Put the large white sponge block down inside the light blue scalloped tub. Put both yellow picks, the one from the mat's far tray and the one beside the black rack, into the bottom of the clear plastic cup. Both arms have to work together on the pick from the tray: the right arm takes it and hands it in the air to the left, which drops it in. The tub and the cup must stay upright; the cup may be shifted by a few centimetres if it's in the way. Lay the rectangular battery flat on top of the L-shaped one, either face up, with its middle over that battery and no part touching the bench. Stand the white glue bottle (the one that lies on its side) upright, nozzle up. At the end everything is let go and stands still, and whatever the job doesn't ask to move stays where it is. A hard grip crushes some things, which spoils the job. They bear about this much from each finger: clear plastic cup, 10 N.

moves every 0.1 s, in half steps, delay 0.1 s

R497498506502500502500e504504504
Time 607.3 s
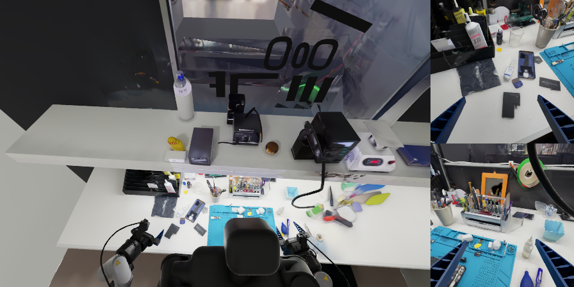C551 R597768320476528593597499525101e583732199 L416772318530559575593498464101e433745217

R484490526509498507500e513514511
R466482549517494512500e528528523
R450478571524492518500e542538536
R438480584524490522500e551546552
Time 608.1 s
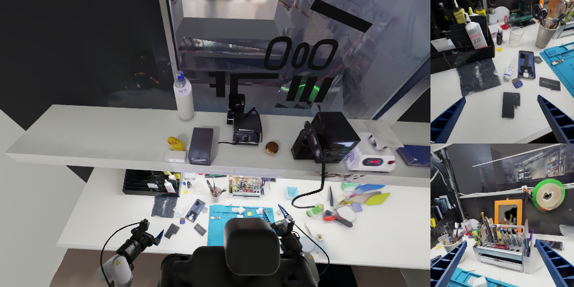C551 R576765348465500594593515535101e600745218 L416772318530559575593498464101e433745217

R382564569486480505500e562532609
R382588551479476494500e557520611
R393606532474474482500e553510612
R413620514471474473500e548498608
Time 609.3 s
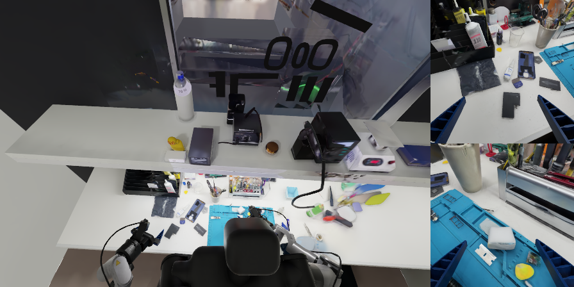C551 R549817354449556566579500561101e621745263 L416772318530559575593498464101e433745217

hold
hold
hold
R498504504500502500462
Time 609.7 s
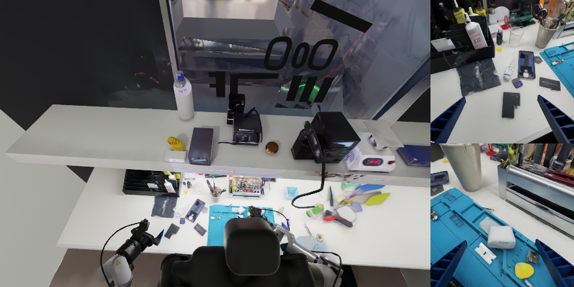C551 R549817354449556565579500561101e621745263 L416772318530559575593498464101e433745217

R495508507500504500461
R493510507500506500475
R494510505500506500493
R494508503
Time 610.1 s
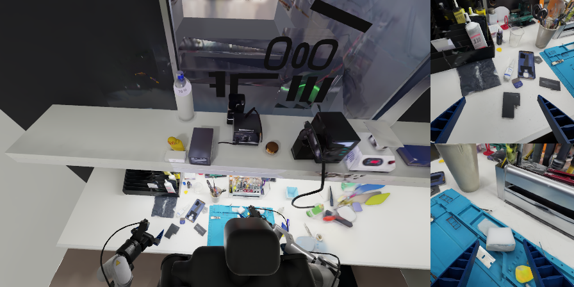C551 R548818356451556567581500559064e618747263 L416772318530559575593498464101e433745217

R496508502500504500500
R498506502
R496506502498504500500
R496506502
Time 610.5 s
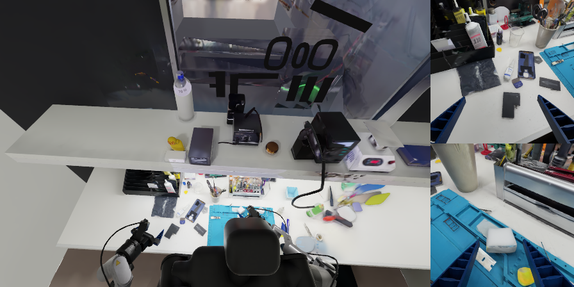C551 R547820356453556568582500557064e616750262 L416772318530559575593498464101e433745217

R494506505500504500500
R496506504
R496506502
R498506502500504500500
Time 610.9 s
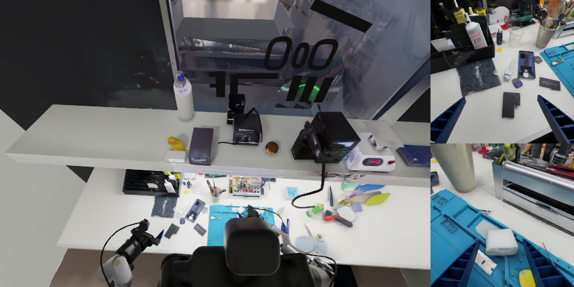C551 R547821357454556569583500555064e614751261 L416772318530559575593498464101e433745217

R494506505
R494508503500504500500
R496506502
R496504500
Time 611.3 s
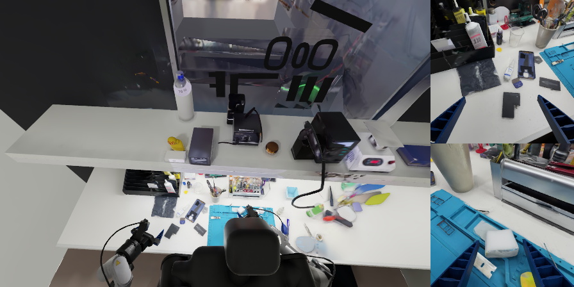C551 R546822358456556570585500553064e612753261 L416772318530559575593498464101e433745217

R500504500
hold
hold
hold
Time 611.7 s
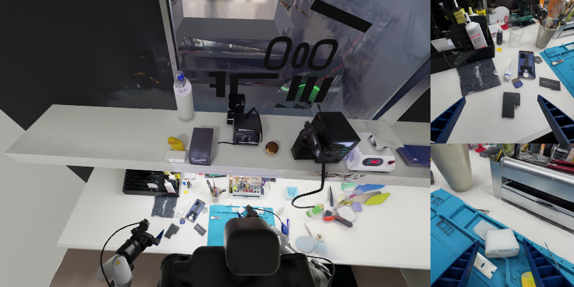C551 R546822358456556570585500553064e611753260 L416772318530559575593498464101e433745217

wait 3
R500500500500502500461
R500500500500502500461
R500500498498500500475
R500500500500500500489
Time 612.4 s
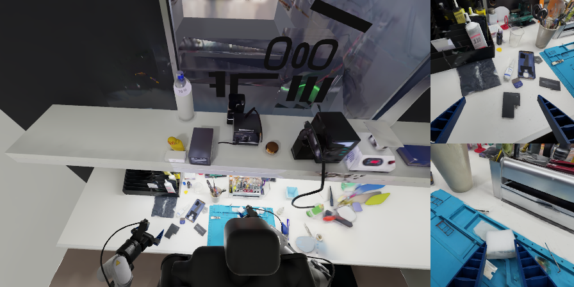C551 R546822358456556570585500553037e611753260 L416772318530559575593498464101e433745217

R500500500500500500489
R500500500500500502489
R500488500
R502478500
